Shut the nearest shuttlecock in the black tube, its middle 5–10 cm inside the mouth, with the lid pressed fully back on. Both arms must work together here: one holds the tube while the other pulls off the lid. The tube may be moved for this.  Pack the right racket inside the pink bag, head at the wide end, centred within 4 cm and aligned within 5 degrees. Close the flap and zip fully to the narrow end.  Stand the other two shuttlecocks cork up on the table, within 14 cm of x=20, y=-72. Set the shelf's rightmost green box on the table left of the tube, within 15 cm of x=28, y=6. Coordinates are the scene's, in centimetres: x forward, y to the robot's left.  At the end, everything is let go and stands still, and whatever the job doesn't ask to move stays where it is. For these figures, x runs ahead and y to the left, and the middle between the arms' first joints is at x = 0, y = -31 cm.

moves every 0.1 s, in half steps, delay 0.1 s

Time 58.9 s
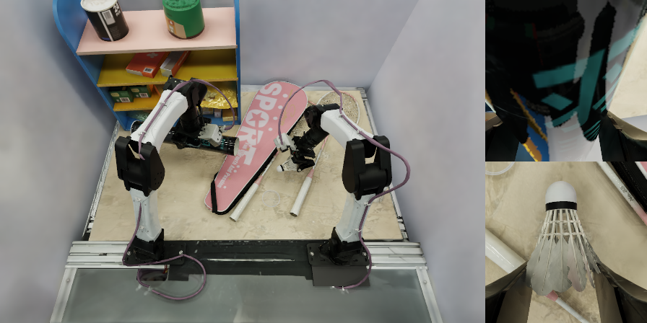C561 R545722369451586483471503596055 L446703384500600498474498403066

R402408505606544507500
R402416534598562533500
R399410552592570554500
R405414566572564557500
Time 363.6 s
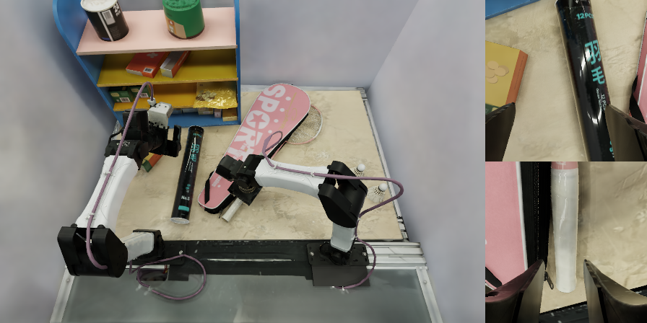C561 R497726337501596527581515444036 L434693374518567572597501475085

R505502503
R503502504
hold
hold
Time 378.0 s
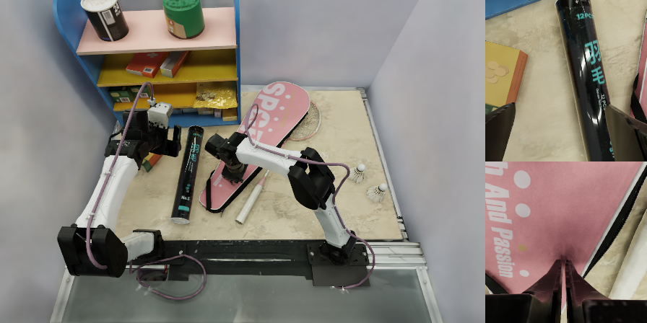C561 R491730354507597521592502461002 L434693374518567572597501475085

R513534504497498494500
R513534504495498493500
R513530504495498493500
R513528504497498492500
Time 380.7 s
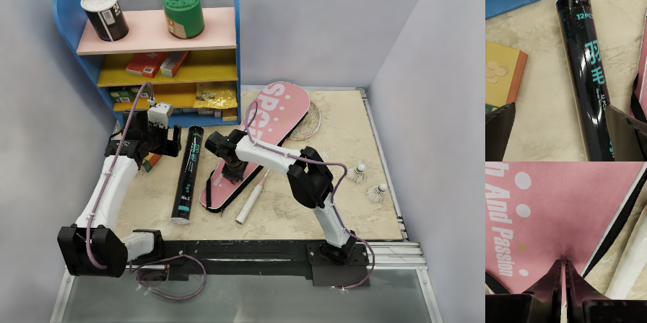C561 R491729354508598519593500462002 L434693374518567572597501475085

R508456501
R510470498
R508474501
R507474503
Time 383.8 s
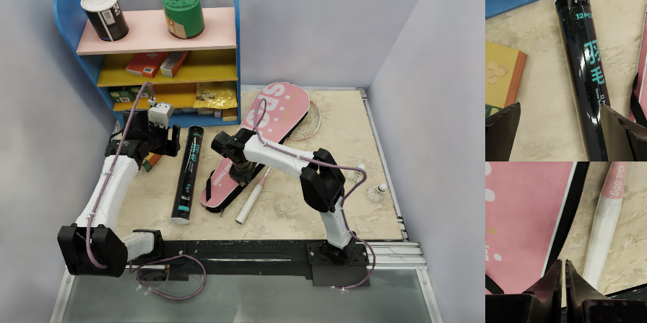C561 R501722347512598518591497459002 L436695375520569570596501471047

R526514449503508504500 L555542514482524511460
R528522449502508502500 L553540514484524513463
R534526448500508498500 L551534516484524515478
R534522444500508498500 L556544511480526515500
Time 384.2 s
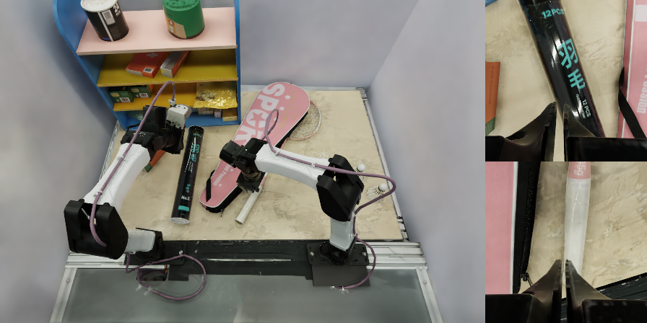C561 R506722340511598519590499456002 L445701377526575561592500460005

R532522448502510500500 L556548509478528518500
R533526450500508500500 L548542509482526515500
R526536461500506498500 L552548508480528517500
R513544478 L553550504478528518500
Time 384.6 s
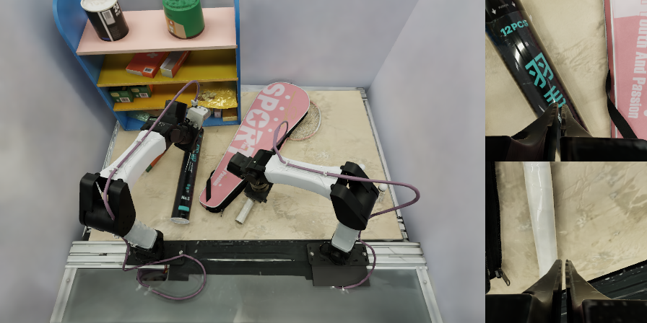C561 R512724332511598519588499452002 L456709380530582548585501447003

R504550485 L549544504480526517500
R500558488 L551552502478528516500
R497562492 L546560499478526516500
R497556492 L534548497482522513500
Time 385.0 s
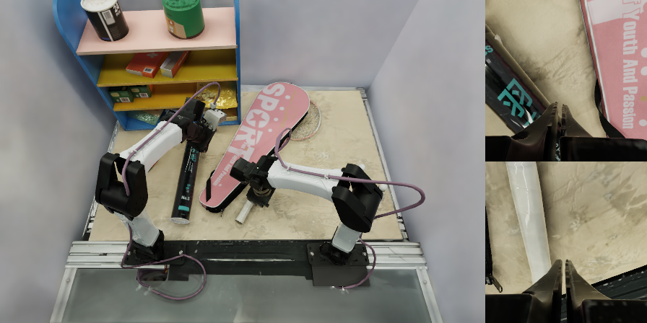C561 R512728331510598520587501451002 L464715383530587538578501437003

R499566494 L525552492485518510500
R501574492497500494500 L516550485487514510500
R504568489495500493500 L510552488491510507500
R504556489495500493500 L508560489495506505500
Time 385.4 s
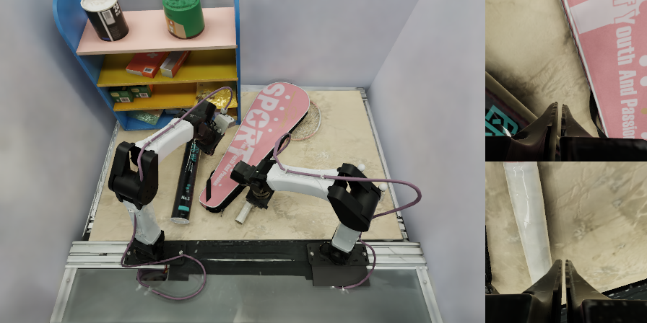C561 R512734332509598520587502450002 L469724383529591529572499431003

R503538491497500492500 L507564491
R504534489497500492500 L502570488
R508534489494500491500 L508564485
R508534487494498491500 L512554484
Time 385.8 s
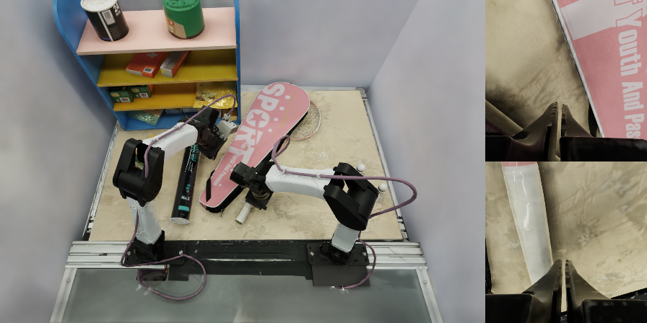C561 R511734332508597521586503450002 L470731382529591529572499430003

R510530488494498491500 L518536483
R509518491497498494500 L517522481
R503506495 L515516479
L510516476495498505500
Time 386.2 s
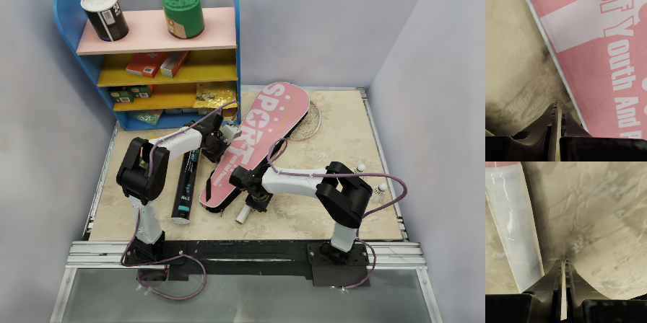C561 R512738331512598519587499451002 L473735381530591529570500428003

L508516474495496505500
L510516474494496503500
L497512482494496503500
L482508491494496503500
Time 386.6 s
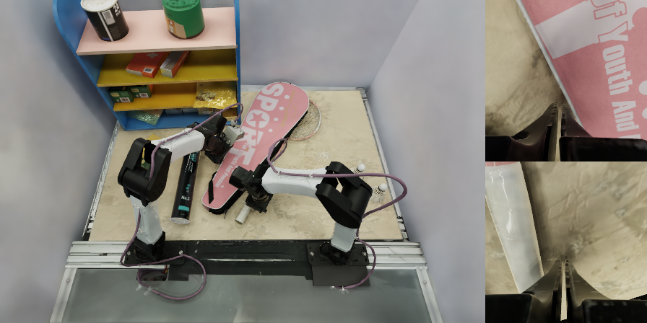C561 R512739330512598519587499451002 L476735380530591530570501428003

L473488496494496503500
L471466498494498503500
L471440498494498503500
L474414500
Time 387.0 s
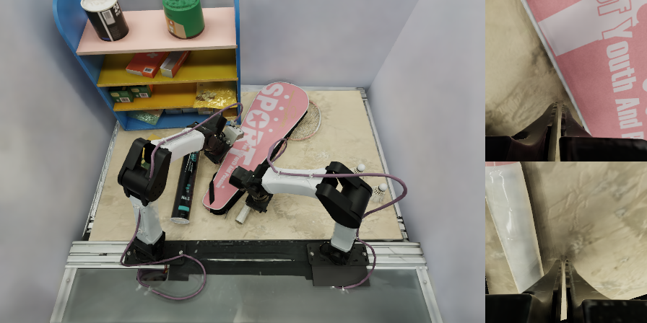C561 R512739330512598519587499451002 L474734381528592529571500429003

L466400491500496498500
L454392481504492497500
L458418476502492498500
L447428470505486495500
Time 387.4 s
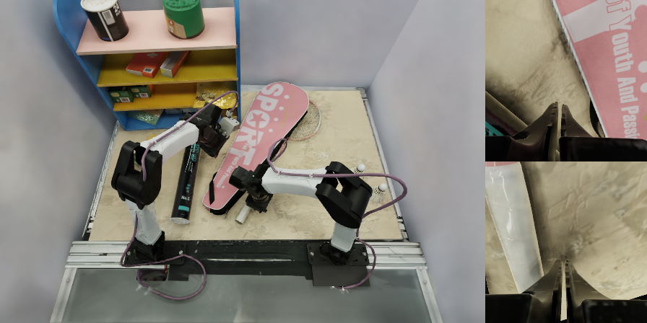C561 R512739330512598519587499451002 L471723382529590532572501431003

L439438463509482493500
L428442455511478492500
L419438452513472490500
L425436459516470487500
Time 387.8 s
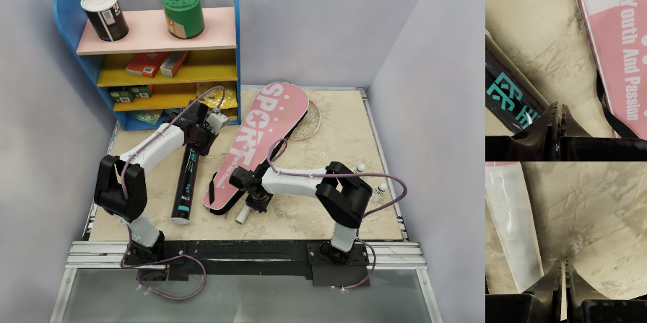C561 R512739330512598519587499451002 L463713378529587539577503436003

L427446461514470488500
L427450461514470488500
L432454464514470488500
L440460467512474488500
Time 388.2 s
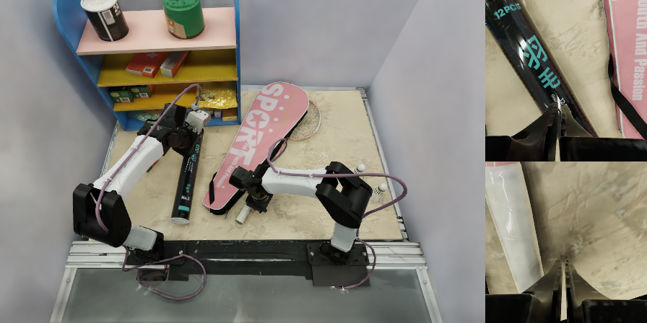C561 R512739330512598519587499451002 L451702373527580553586504450003

L451470469509478491500
L461480474505482491500
L470490474501486492500
L474494474499488492500
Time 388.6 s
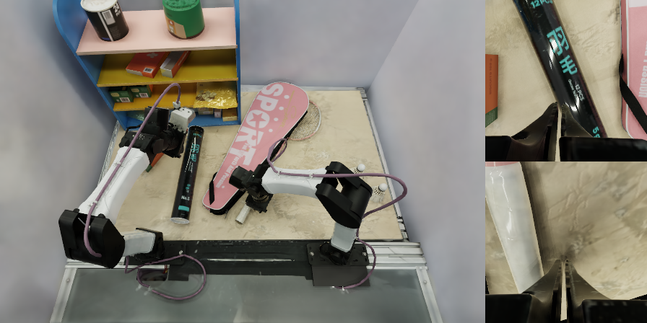C561 R512739330512598519587499451002 L445696371525575561590504457003

L476498474499490494500
L479500473497490494500
L481502473497492494500
L482502475497492494500
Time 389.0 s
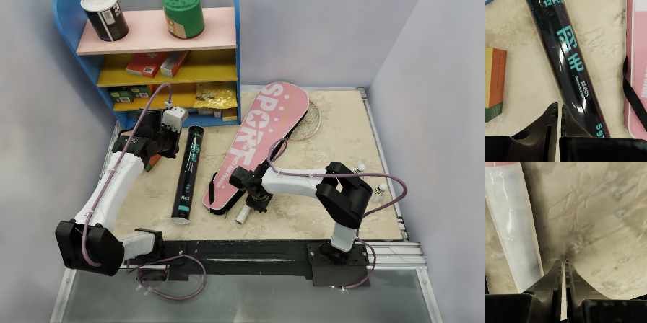C561 R512739330512598519587499451002 L442694370524573564592504461003

L482504475497492494500
L486506476495492495500
L493510479493494495500
L495512481493496495500
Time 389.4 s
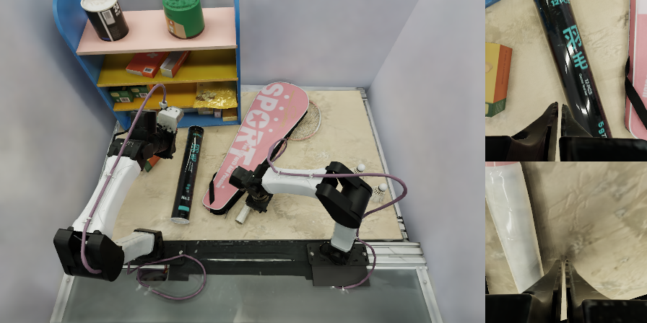C561 R512739330512598519587499451002 L440692369523571567593503464003

L497514482493496497500
L495514483493498497500
L495514483493498497500
L496512485493498497500
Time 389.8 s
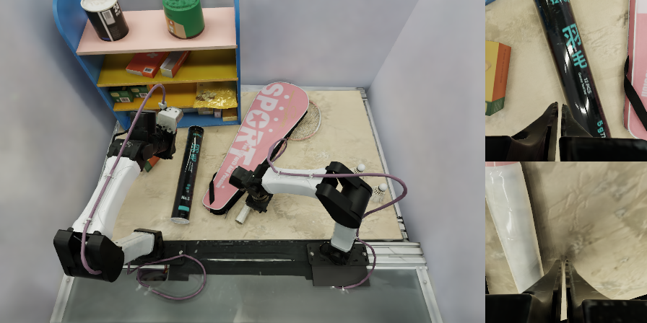C561 R512739330512598519587499451002 L440692368523572566593503465003

L498506490
L501504496
hold
hold
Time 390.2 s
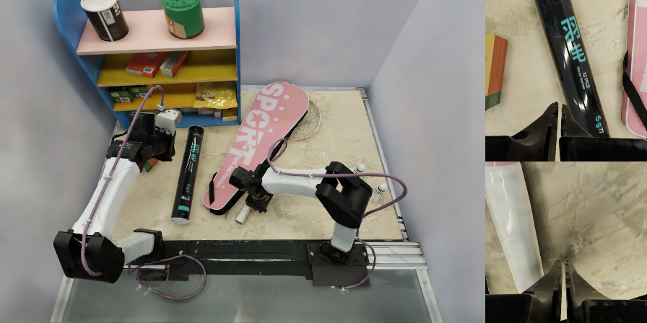C561 R512739330512598519587499451002 L439693366523573564594501465003

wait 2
R494500503
R489500506
R485500508
R482498511
R480500511
R483506509
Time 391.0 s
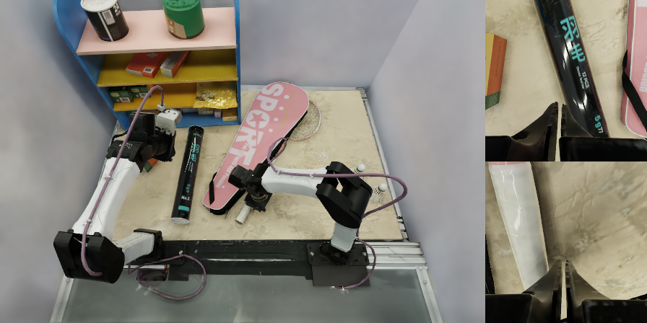C561 R510737331511598520587501451002 L439694366523573564594500465003

R487510506
R487510506
R485508506
R485506508
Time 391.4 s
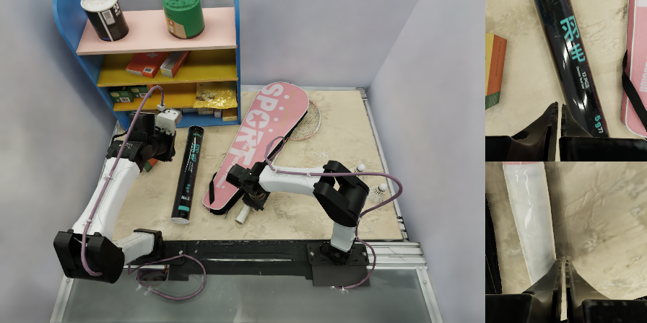C561 R509738332511598519587500451002 L439694366523573564594500465003

R483506509
R481508509
R483508509
R487508506
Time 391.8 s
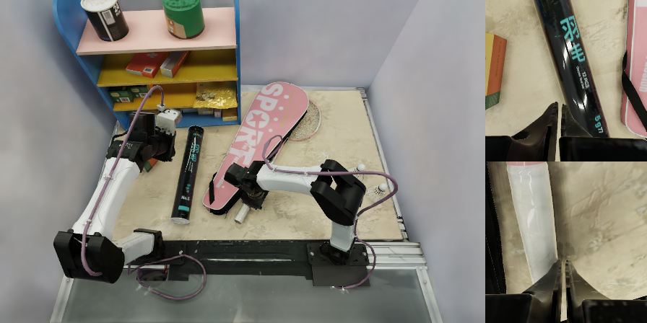C561 R508738333512598519587499451002 L439694366523573564594500465003

R489508506
R489506506
R490506504
R494504503
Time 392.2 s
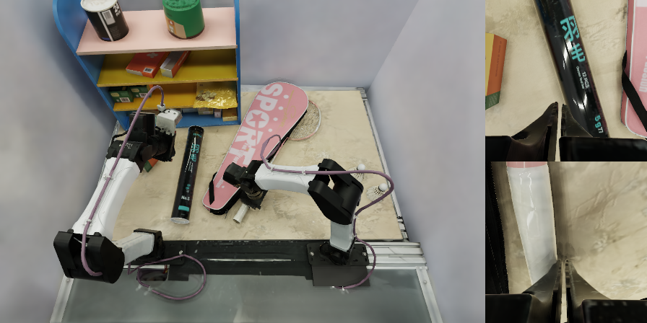C561 R507738333512598519587499451002 L439694366523573564594500465003

hold
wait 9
R494500503
R491500506
R489500506
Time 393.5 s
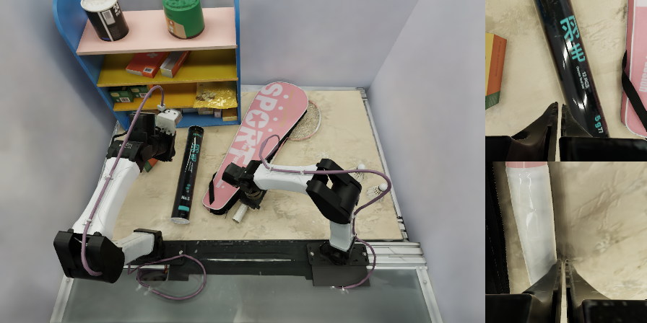C561 R506738334512598519587499451002 L439694366523573564594500465003

R489500506
R494500503
hold
R513498492
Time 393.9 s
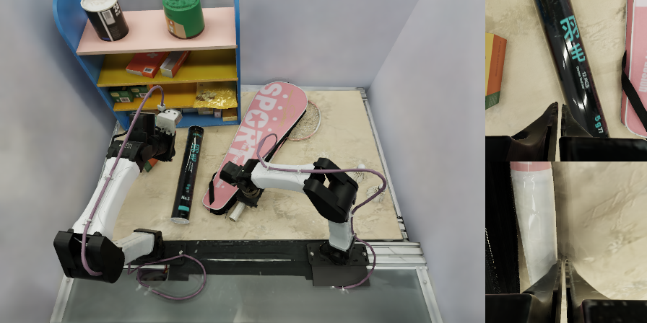C561 R504738335511597519587500451002 L439694366523573564594500465003

R524498486
R532492483
R541488477
R541460477
R535436480
